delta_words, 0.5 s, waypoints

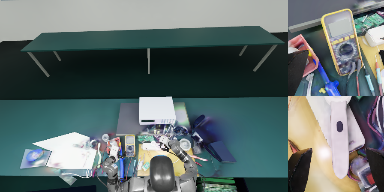R 135 1082 349, -45 87 18, 44 3 90, 58. L -203 961 284, 32 59 74, 93 -5 -37, 82. Camera 1180, -2 76 64, 100 3 0

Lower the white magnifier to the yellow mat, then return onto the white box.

R left 3 up 5 away 5 tipaway 1 close 1 L right 0
